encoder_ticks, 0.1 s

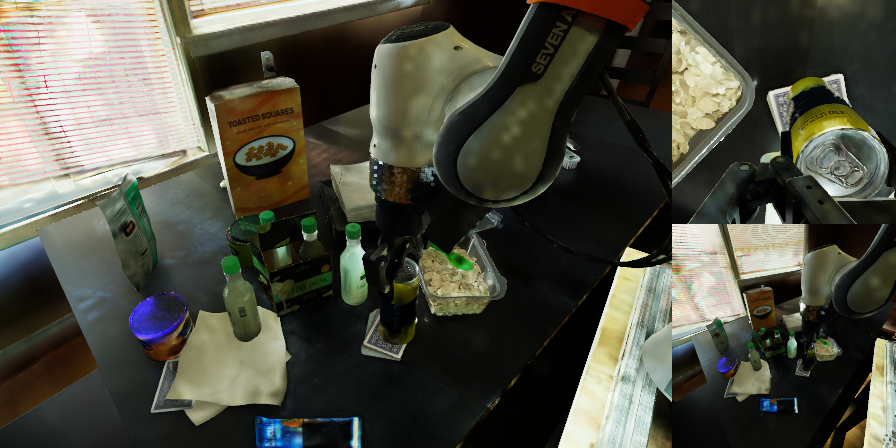R joints -2 5 17 -157 -5 161 24, 376 109 131, -2 0 -100, 7 100 0, 58. Camera 178 490 560, 51 -62 -60, -79 -61 -4
2022,2107,2244,260,1994,3884,2325,58

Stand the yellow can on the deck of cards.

2023,2112,2241,268,1984,3887,2332,17
